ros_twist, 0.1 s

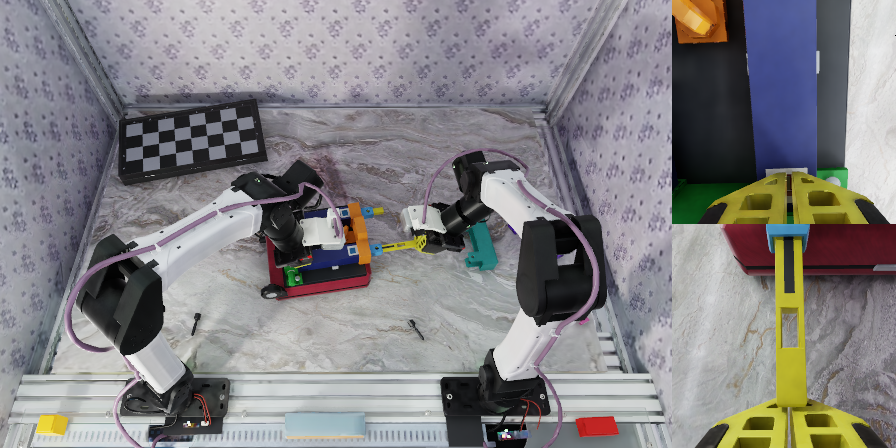R 288 -177 82, -9 55 -83, 99 16 0, 0. L 245 63 117, 4 -23 -97, -99 -16 -1, 0. Camera -170 -2 953, 50 0 -86, 0 -100 0

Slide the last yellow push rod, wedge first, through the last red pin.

right_twist: {linear: {x: -0.004, y: 0.035, z: -0.002}, angular: {x: 0.00, y: 0.00, z: 0.00}}
right_gripper: {position: 0.000}
left_twist: {linear: {x: 0.000, y: 0.000, z: 0.000}, angular: {x: 0.00, y: 0.00, z: 0.00}}
left_gripper: {position: 0.000}
